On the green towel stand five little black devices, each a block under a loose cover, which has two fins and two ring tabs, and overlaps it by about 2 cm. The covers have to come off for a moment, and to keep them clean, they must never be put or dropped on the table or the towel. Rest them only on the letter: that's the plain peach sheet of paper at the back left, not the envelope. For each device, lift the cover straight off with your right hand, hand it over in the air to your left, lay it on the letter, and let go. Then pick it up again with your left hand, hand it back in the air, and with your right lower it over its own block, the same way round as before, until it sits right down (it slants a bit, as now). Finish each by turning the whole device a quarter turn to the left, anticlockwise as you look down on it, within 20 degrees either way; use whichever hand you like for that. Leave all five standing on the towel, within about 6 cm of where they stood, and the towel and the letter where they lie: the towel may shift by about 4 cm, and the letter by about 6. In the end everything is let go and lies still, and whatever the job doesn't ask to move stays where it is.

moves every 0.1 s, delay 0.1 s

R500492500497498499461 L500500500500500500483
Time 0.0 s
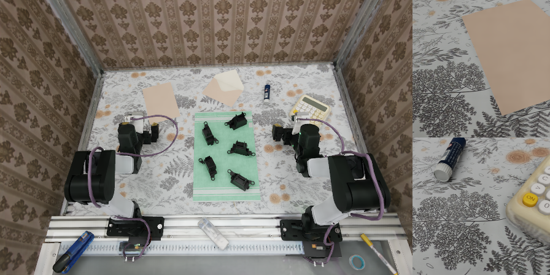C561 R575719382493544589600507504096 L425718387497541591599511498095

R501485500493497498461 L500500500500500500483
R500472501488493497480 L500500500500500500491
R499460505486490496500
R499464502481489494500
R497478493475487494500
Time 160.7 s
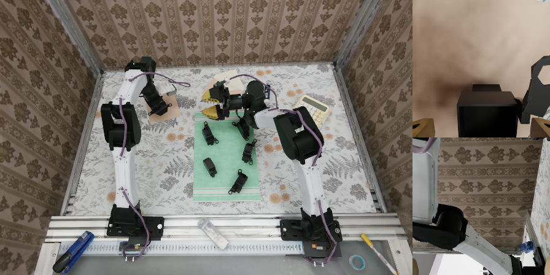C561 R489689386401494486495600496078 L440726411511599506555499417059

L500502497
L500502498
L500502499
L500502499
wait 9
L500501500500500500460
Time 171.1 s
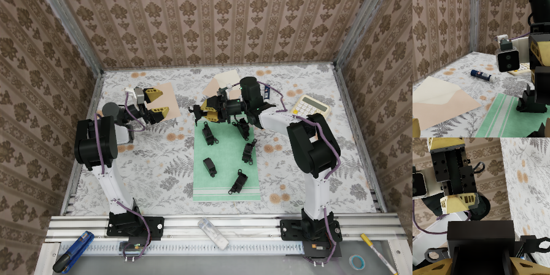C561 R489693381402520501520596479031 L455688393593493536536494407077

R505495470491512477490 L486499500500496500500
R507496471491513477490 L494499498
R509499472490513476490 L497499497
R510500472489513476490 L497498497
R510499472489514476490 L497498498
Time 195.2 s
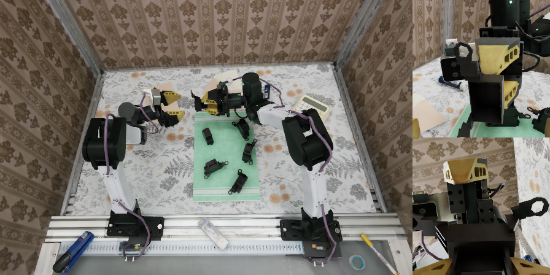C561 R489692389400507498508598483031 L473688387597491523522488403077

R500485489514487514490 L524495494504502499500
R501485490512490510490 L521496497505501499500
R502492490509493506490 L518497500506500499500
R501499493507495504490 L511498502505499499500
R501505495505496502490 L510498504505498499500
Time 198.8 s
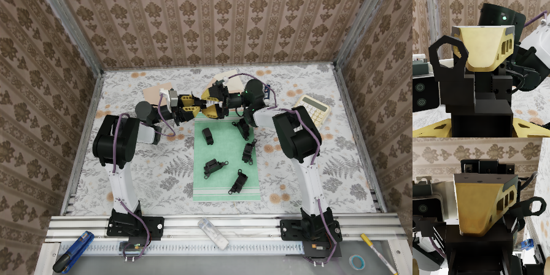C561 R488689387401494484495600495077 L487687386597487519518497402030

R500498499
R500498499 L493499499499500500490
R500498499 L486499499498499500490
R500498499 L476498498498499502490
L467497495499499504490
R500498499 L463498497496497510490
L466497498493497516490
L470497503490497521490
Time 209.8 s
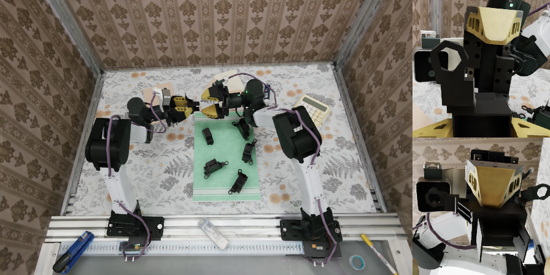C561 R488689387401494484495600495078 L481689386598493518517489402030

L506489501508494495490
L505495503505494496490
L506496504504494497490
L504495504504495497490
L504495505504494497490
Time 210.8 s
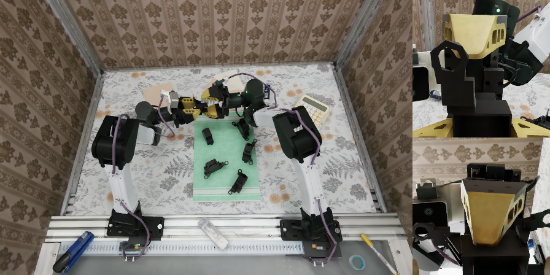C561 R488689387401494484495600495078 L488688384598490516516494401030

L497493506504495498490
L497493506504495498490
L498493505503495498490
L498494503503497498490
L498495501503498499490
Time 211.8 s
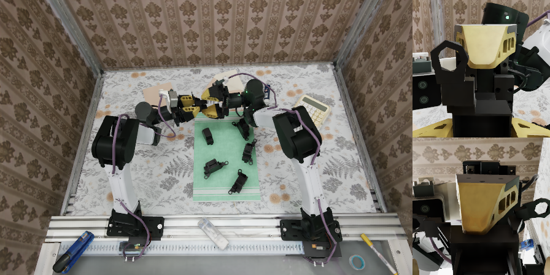C561 R488689387401494484495600495078 L487687386597487521521497402030

R500500500500500500460
R500500500500500500460
R500500500500500500460
R500500500500500500461
R500499500501500500469
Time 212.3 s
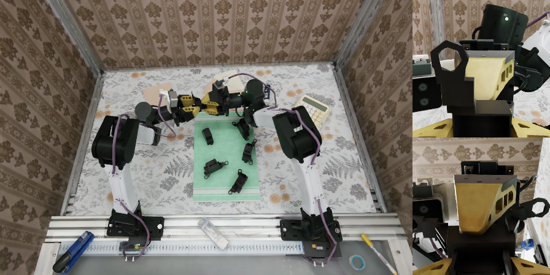C561 R488689387401494484495600495032 L487687386597487521521498402030

R500500500501500500469
R500500500501500500469
L501501499499501500540
L501501499499501500540
L500501499499500500540
L500500499499500500511
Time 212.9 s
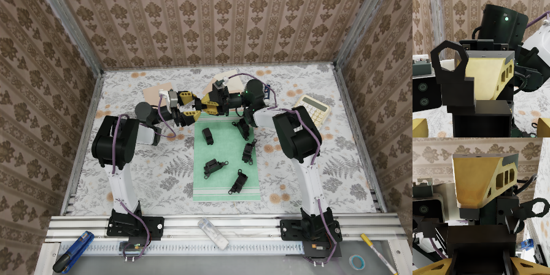C561 R488689387401494484495600495032 L487687386597487521521498402070

L500500499499500500505
hold
hold
hold
L493499499
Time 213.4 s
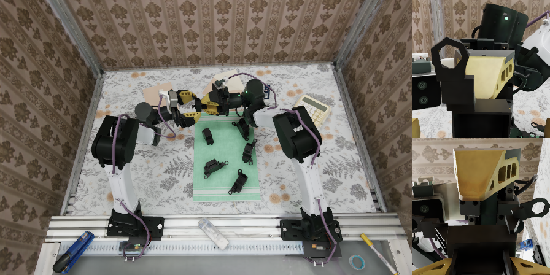C561 R488689387401494484495600496032 L487687386597487521521497402077

L487498499
R499500499498501498490 L474497499496499501500
R498500498497502497490 L462495499494497500500
R498500498498502497490 L467494498495498500500
R499502500496505494490 L468495501495496500500
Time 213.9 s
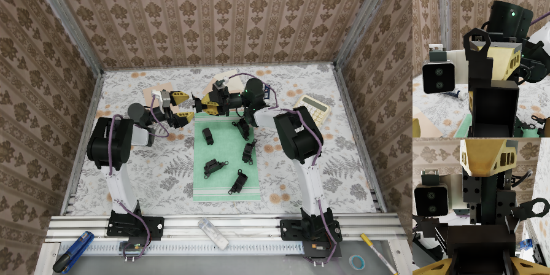C561 R489689386401496485496600495032 L478687387596489525525493403077

R498505501494508491490 L467497503496495500500
R498508500492510488490 L463497505496494500500
R498509499491512486490 L458498509497491499500
R497514498490513484490 L458499511498490499500
R498518498490512485490 L466499509499492500500
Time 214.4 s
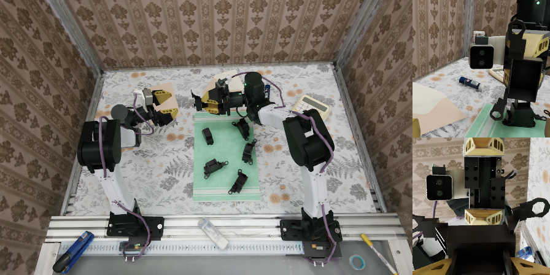C561 R489686386400505495506599490031 L463686390593490537535488407077

R499521498488513483490 L471498508501493500500
R500523497487515481490 L474498508502494500500
R500522495486516479490 L481498506502496500500
R501520493486517478490 L488498504
R502519494486517478490 L495498503
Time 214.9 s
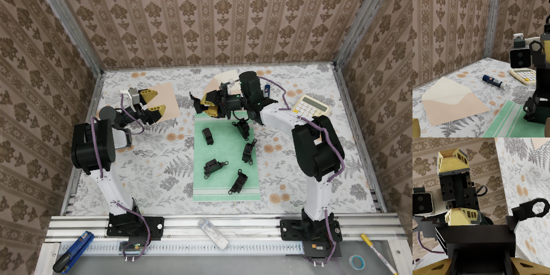C561 R489689384404526510523594476031 L451686393588490546545487412077

R503519495486518478490 L498499502
R503517497487518478490 L498499503
R503511499488518479490 L498499503
R503505500488519480490 L498499503
R504503500488520480490 L498500503
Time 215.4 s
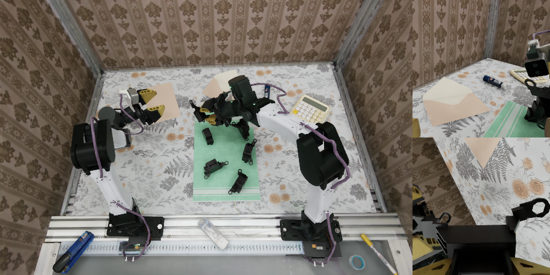C561 R490696380419554521542580456031 L451686393588490546545488411077

R504503499488520480490 L498501503
R505505497487521480490 L499504502
R506509497486521480490 L500504502
R507516497485522479490 L500503501
R507523497484522478490
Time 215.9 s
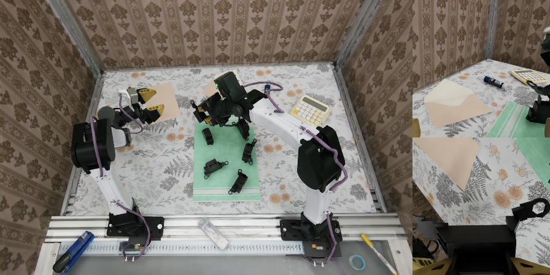C561 R490692378438573529548565441031 L451686394588489546545489411077

R508532496482522476490
R508536495483520478490
R509534495485517480490
R510531496487516482490
R508528497488514484490
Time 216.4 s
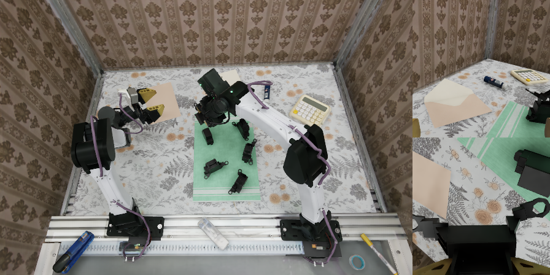C561 R491693376461587529547546425031 L451686394588489546545489411077

R507531497487516482490
R506536495485517479490
R506542494484516478490
R509546491484513479490
R514544488485511481490
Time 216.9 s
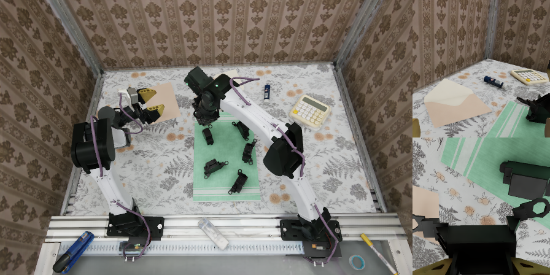C561 R489697378478594525541532415031 L451686394588489546545489411077

R515539489488509484490
R512534491491507488490
R508532493493506490490
R505531495494505491490
R505534495493504491490
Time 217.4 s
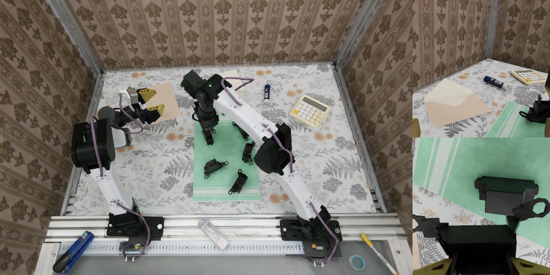C561 R491702376488597519539522411031 L451686394588489546545489411077

R504536495493504491490
R503534496494503492490
R503530496494503492490
R503528496495503492490
R503528496495503493490
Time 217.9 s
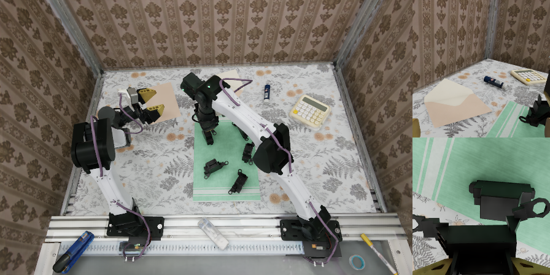C561 R492704376490598517539520410031 L451686394588489546545489411077

R503526496495503493490
R503525496495503493490
R503524496495503494490
R503516496497502496490
R503505498
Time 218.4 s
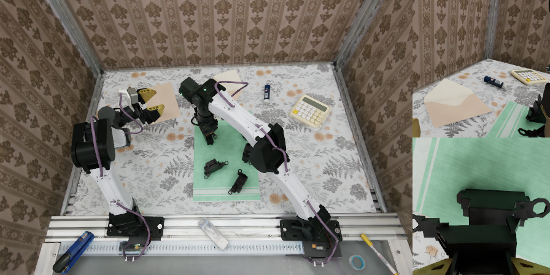C561 R492711375495599514538514409031 L451686394588489546545489411077

R502500499
R500497500
R500496501
R500496501
R499495501
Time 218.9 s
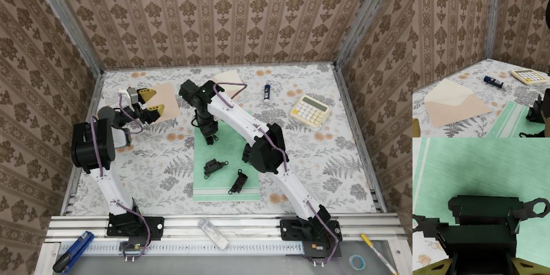C561 R493713374498599512537512408031 L451686394588489546545489411077

R499494501
R499494501
R499494502
R498492502
R497492503
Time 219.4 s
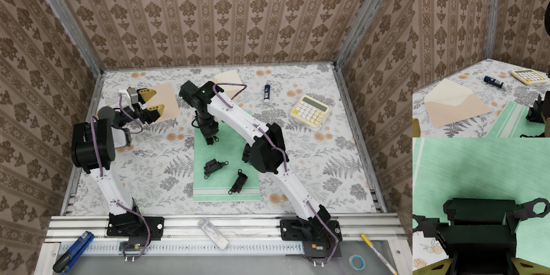C561 R493714374499599511537511408031 L451686394588489546545489411077

R498493502
R498496501
R499499501
hold
hold
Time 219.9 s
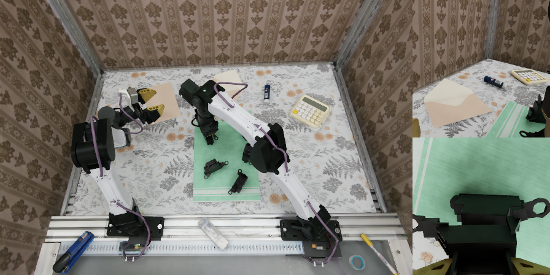C561 R493712374497599513537513408031 L451686394588489546545489411077

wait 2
R502500502
R503500503
R504500503
R503500503
R502500502
R502500502
R502500502
R502500502
R502500502
R502500502
R502500502
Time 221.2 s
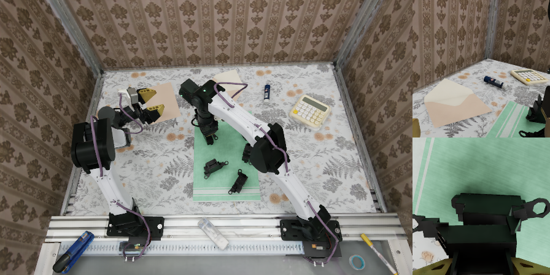C561 R493712375497599513538514408031 L451686394588489546545489411077

hold
hold
hold
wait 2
R498500498
R497501496
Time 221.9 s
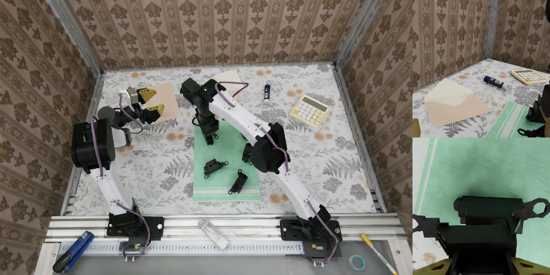C561 R493711375496599514538514408031 L451686394588489546545489411077

R497501496
R497501496
R498501497
R498501497
R498501497
R498502496
R499502497
R500503497
R500503497
R500503497
R500503497
R500503497
R500503497
R500502498
hold
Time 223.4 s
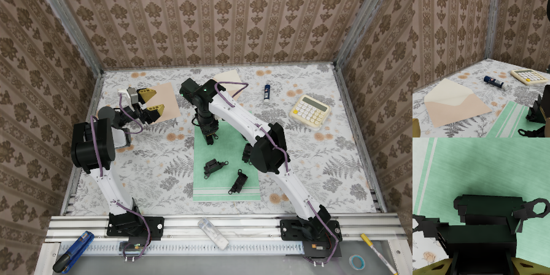C561 R493711375496599514537514408031 L451686394588489546545489411077

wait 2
R500503500
R500507500499500499490
R500511500498500498490
R499512501
R499515500498500498490
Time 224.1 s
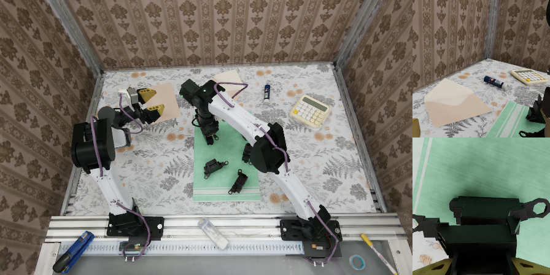C561 R493712374497599513537513408031 L451686394588489546545489411077

R499519500497500497490
R499518500497500497490
R500521500497500497490
R500523500496500496490
R500524500496500496490
R500526500496500496490
R501525499496500496490
R501521499497500496490
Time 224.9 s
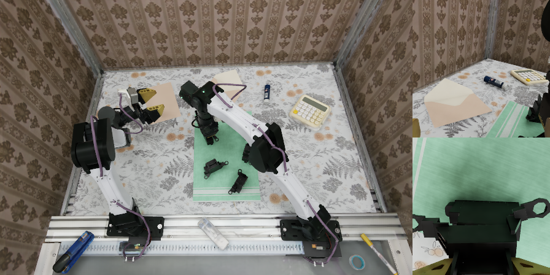C561 R493715375499599511537511408031 L451686394588489546545489411077

R501520499497500497490
R501520499497500497490
R501520499497500497490
R500518500497500497490
R499518501498500497490
R499516501498500498490
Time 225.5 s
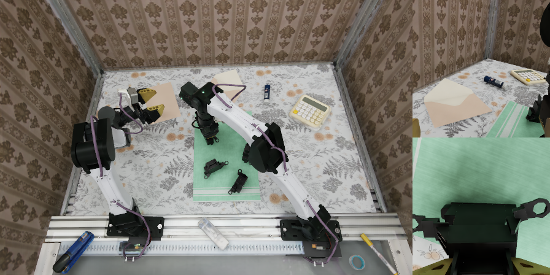C561 R494717374500599510537509408031 L451686394588489546545489411077

R499510501
R499501501
hold
R500499502500496500490
R502497503500492500490
R502497502500484500490
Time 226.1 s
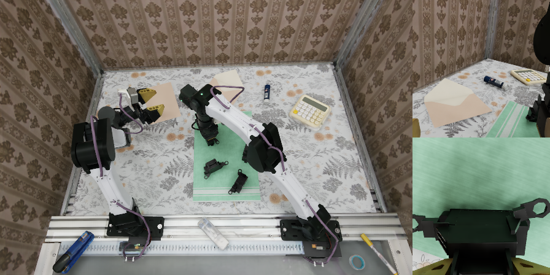C561 R493720374501600509538507408031 L451686394588489546545489411077

R504497501500477500490
R504498500500472500490
R505497498499470500490
R504497497499468501490
R505497497499468501490
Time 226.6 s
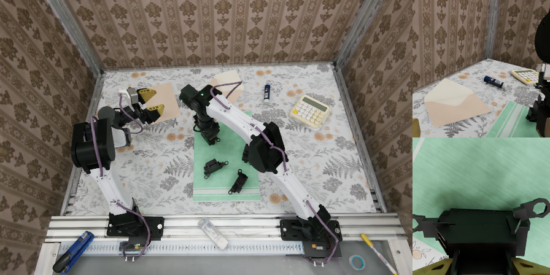C561 R493720374500600510560508421031 L451686394588489546545489411077

R506497497499468501490
R506497498499468501490
R506497498499467501490
R506497498499467501490
R507496498499467500490
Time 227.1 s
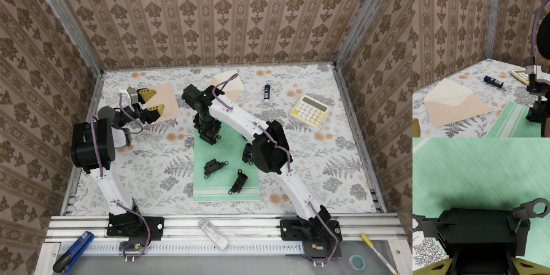C561 R493720374495600509584509447031 L451686394588489546545489411077

R506496498499468500490
R507496498499468500490
R507496498499468500490
R507496499499468500490
R507496499499468500490
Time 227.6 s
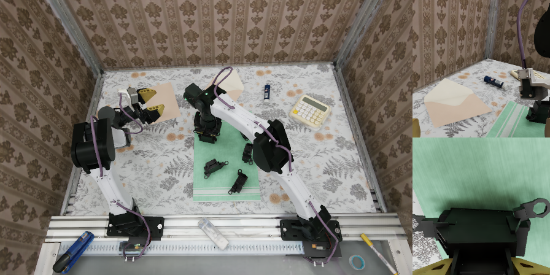C561 R493720374492600506598509481031 L451686394588489546545489411077

R507496499499468501490
R508497499499468501490
R507498499499468500490
R507499499499468500490
R507499499498472500490
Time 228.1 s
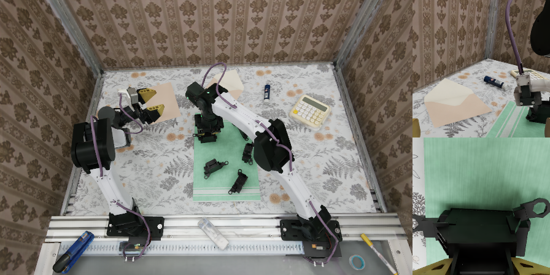C561 R494720374490599503598509517031 L451686394588489546545489411077

R506499500498476500490
R506499501498484500490
R506499500498490500490
R506499500498494500490
R506499500498496500490
